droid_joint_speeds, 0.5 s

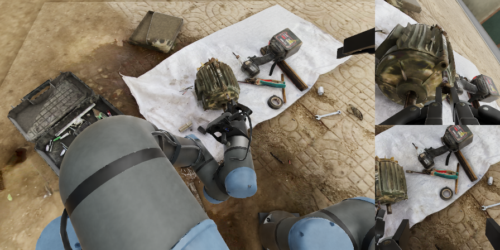R joints -72 -54 -111 -75 83 15, 378 -360 440, 50 2 -86, 1 -100 -2, 88. L joints -143 -125 -121 39 137 -70, 415 -145 168, 95 -6 -31, 19 -67 72, 12. Camera 66 -2 746, 42 2 -91, 2 -100 -1

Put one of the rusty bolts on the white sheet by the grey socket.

[0.00, 0.00, 0.00, 0.00, 0.00, 0.00, 0.00, 0.60, 0.41, -0.84, 0.21, -0.97, 1.16, 1.00]
